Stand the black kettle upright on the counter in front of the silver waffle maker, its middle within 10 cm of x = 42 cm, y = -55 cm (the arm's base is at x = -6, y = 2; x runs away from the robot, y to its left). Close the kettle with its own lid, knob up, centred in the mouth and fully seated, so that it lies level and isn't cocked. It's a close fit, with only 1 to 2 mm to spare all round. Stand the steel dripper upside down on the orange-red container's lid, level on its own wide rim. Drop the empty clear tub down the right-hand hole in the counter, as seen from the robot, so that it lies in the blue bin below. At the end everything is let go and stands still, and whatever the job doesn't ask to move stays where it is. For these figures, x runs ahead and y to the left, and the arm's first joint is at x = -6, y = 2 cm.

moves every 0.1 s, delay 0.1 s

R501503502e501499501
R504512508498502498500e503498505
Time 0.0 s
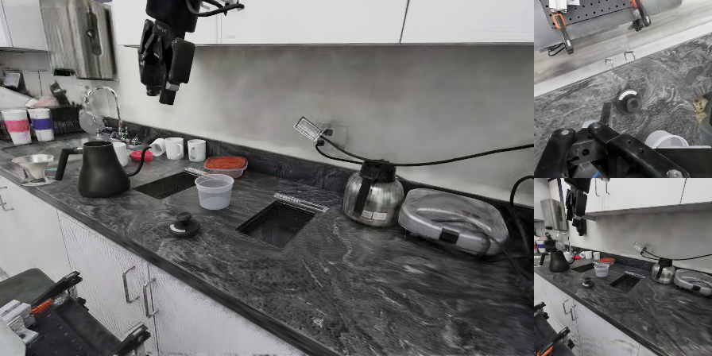C521 R450512373467594510439471574088e381448291

R508526516496505496500e505496511
R513543526494508493500e508493517
R515559533492511490500e511492524
R515571536490512488500e514491529
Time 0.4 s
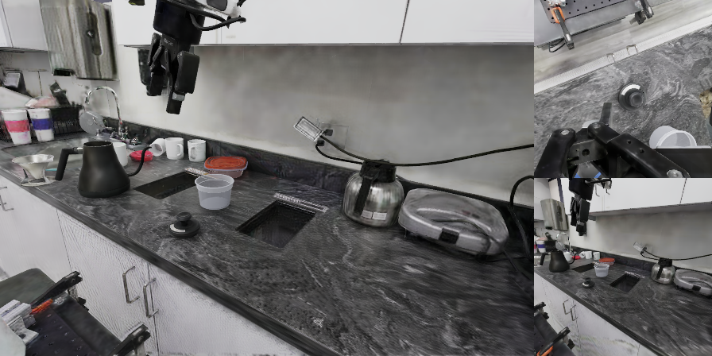C521 R452518378470595509441474577088e382447294

R513579535490513487500e516491532
R510583534491513486500e517492534
R505583531492512486500e517493534
R500580526494511486500e516494534
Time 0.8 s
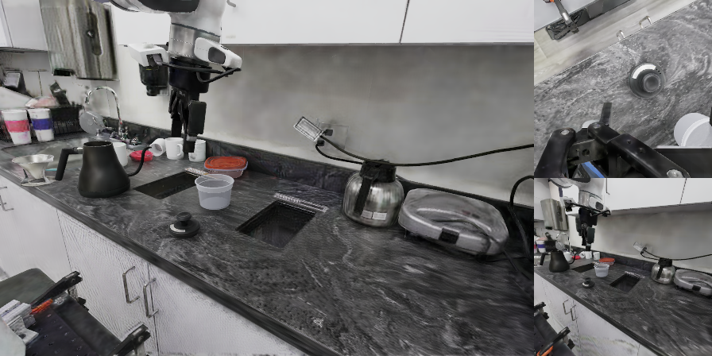C521 R456541389482598504449487585088e387445303

R495575522496510487500e515496532
R492567517497508488500e513497528
R490556513499507490500e511499524
R490543509500505492500e508499519
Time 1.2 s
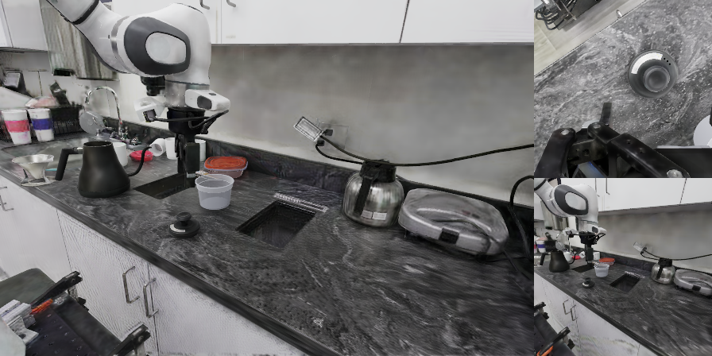C521 R454563397493600500456497590088e392443313

R493529505500504494500e505500512
R497515502500502496500e502500505
R500506500500501497500
hold
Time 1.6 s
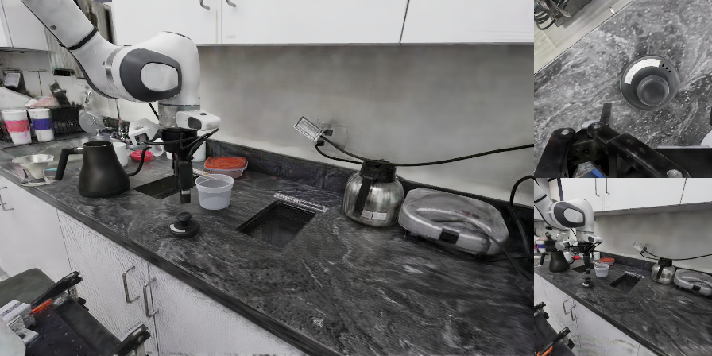C521 R451572398497600500459499591088e394443318

hold
hold
hold
hold
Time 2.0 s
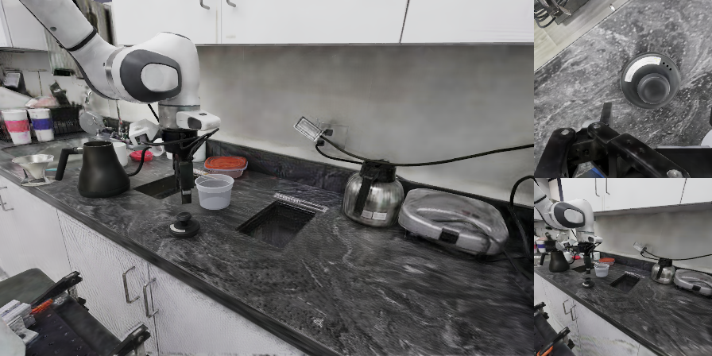C521 R452572399498600500459499591088e394443318

hold
hold
hold
R500498499
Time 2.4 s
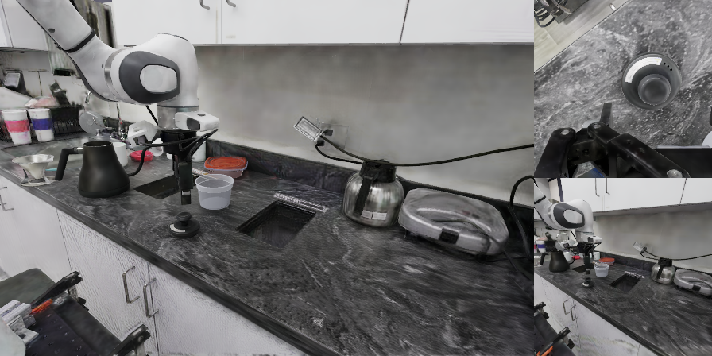C521 R452573399499600500459500591088e394443318

R500498499
hold
hold
hold
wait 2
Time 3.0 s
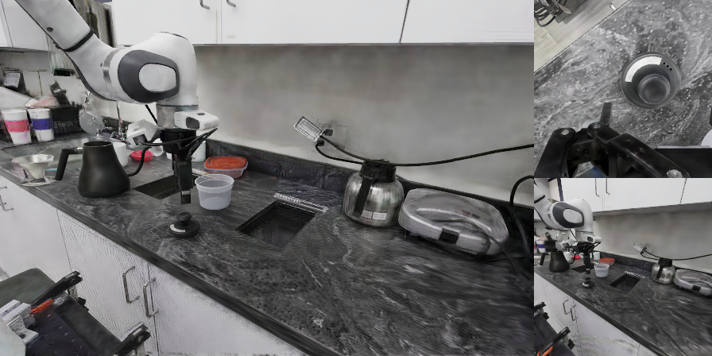C521 R452572398499600500459499591088e394443317

hold
hold
R500512502500500500474
R500524504500500500474
R500532505500500500476
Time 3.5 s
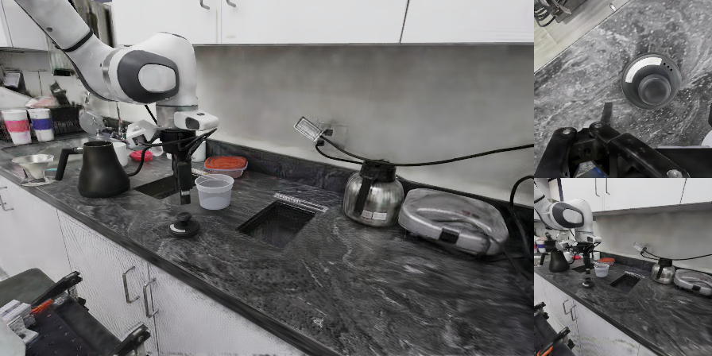C521 R452573398500600501459499591081e394443318

R500537506500500500486
R501534507
R501530507
R501526507
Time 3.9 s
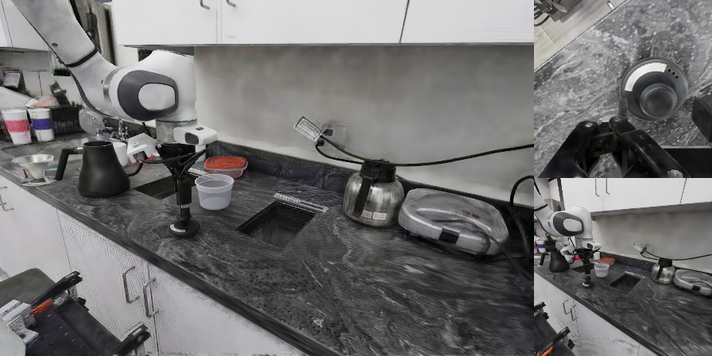C521 R451581398500600501459499591062e397443322

R501524506
R501518505
R501513505
R501509505499501501460
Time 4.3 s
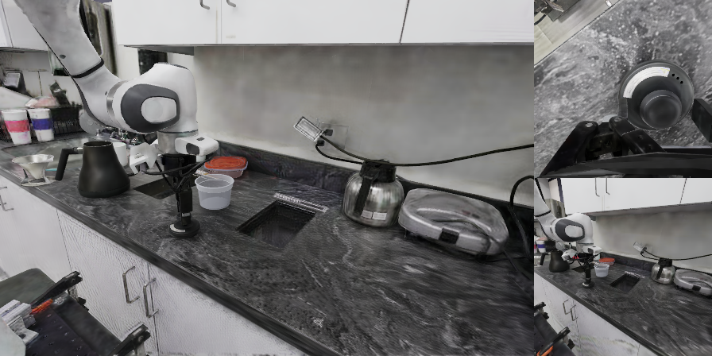C521 R451586399500600501459499591062e400444326

R501506505499501500460
R501505505499501500460
R501505505500500500460
R502505505500500501460
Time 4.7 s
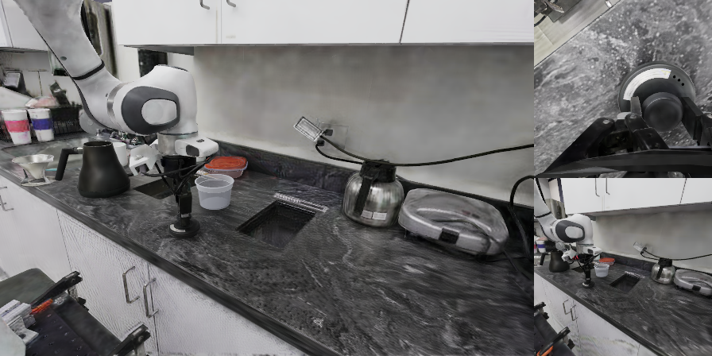C521 R451587399500600501459499591039e401444327

R502505504500500501463
R501505503499500501463
R500504502499500501463
R499504500
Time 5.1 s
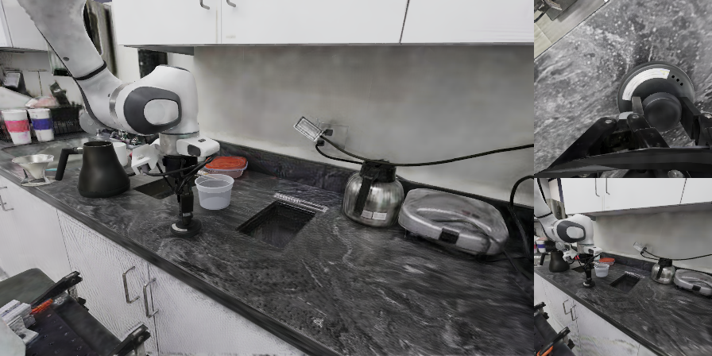C521 R452587400500600501459499591038e401444328

R498504499
R498504498
R498504498
R494491493
R491477487
R485458480
R481439474
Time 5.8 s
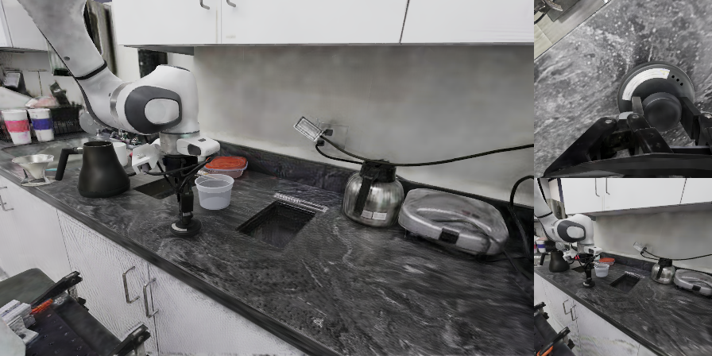C521 R452586400499600500459500591038e400444326

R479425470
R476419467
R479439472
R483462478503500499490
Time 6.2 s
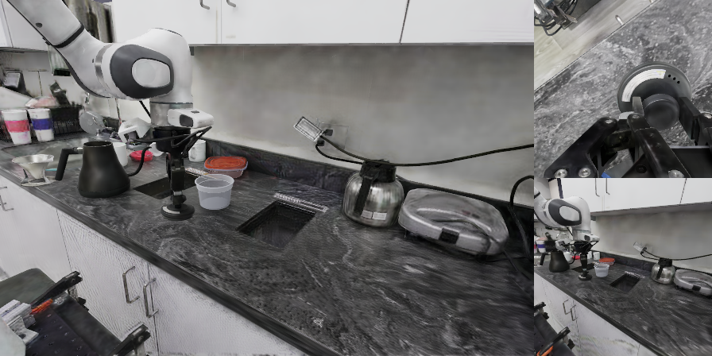C521 R448569395499600498459501591034e390443313

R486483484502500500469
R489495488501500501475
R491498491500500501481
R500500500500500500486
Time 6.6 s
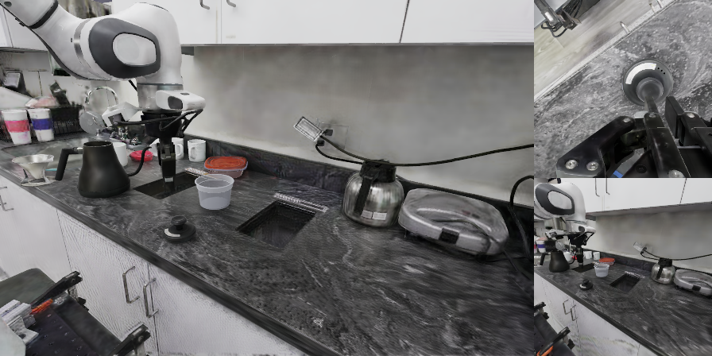C521 R446563391500600500460500591009e384445304

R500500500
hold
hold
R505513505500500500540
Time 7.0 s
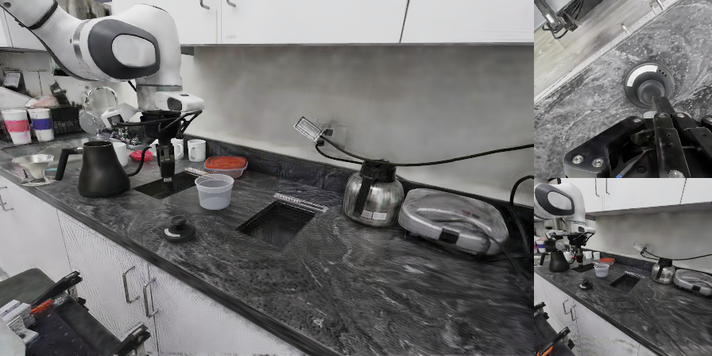C521 R446563391500600500460500591000e384445304

R510526510501500500540
R511530511501500500540
R512540511500500501540
R512545510500500501540
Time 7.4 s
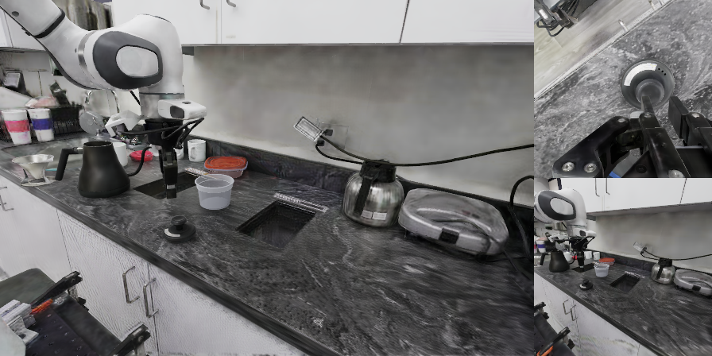C521 R447568393500600500459500591025e387444308

R512545509501500501533
R511541506501500501524
R509536504500500500515
R508531502501500500505
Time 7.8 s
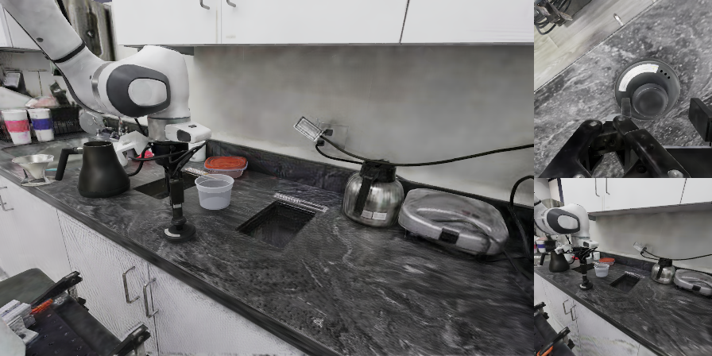C521 R448580395500600500459500591060e394443318

R507527501
R507519500
R507512500
R507506500501500500460
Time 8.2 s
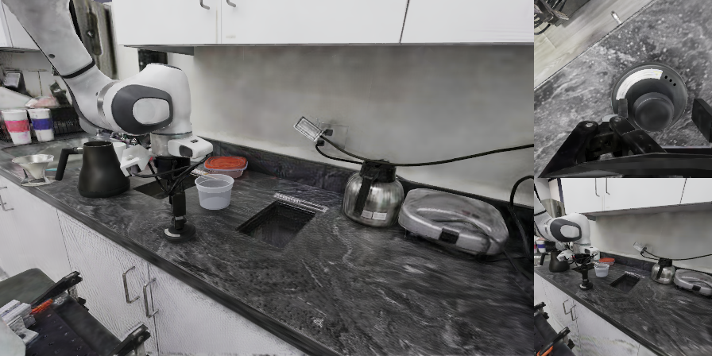C521 R449587395499600500459500591062e398444324

R507502500501500500460
R507501500501500500460
R507501500501500500460
R506501500501500500460
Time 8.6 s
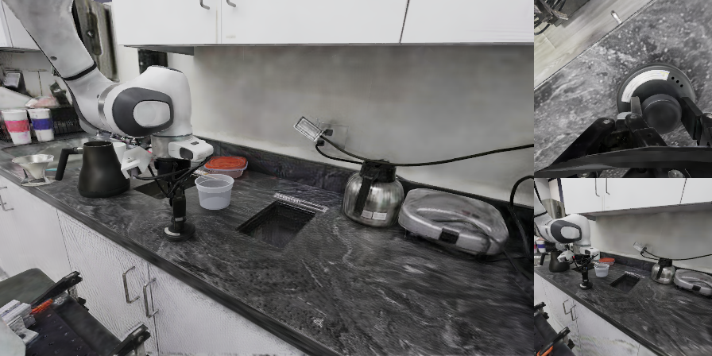C521 R449587395499600500460500591039e399444325

R505501500500499500462
R503501500500499500462
R502501500500499500462
hold
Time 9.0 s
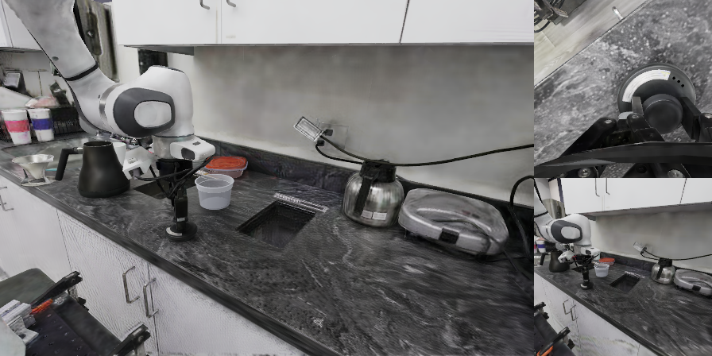C521 R450587395500600501460499592038e399444325

hold
hold
hold
R499488500
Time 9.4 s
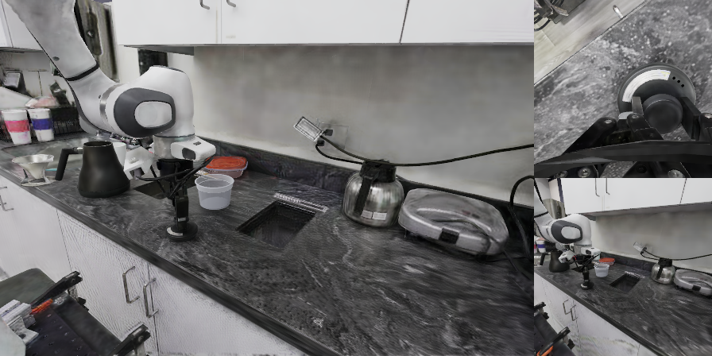C521 R451587395500600501459499591038e399444325

R499475500
R499455500
R498437499
R497425497
R495420495
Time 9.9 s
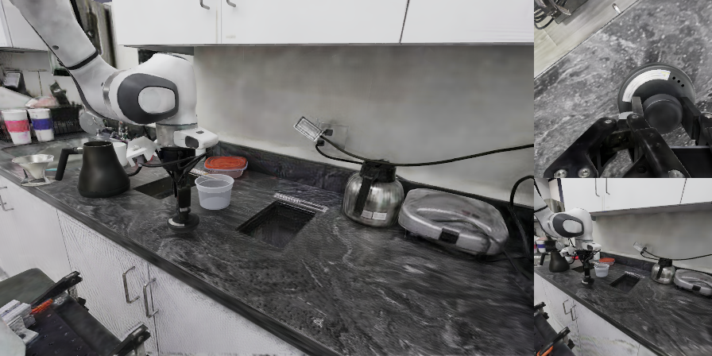C521 R452579396499600500459500591038e396443321

R494439494
R493460493
R492480493
R493491493
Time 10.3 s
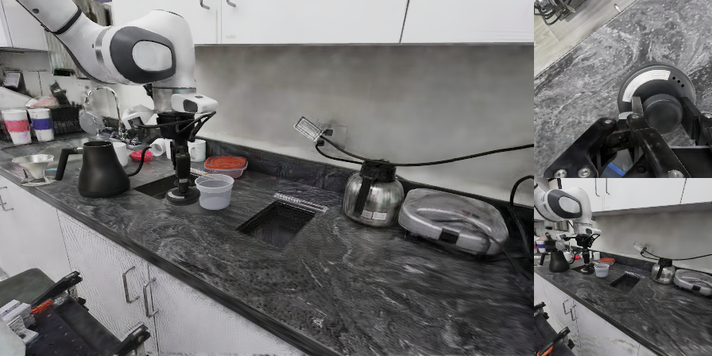C521 R452563397501600501459499591038e389443311

R493494494
R493494494
R494494496
R495494497
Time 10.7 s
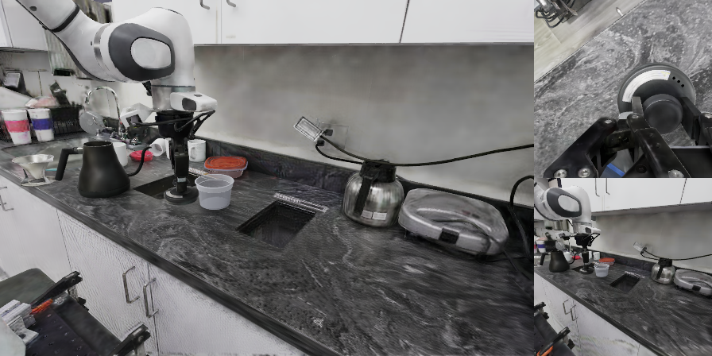C521 R451563396500600500459500591038e388444310

R496495498
R497498499
R497500500
R498502500
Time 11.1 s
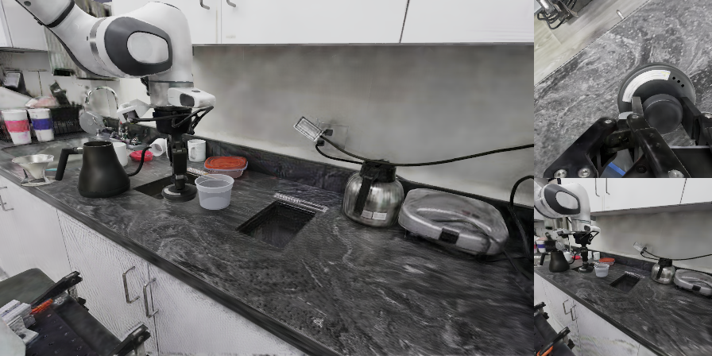C521 R451561395500600501459499591038e387444308

R499502501
R499502502
R500501502
R500501502
R501501502
R501501502
R501501502
R501501502
R501501502
R501501502
R501501502
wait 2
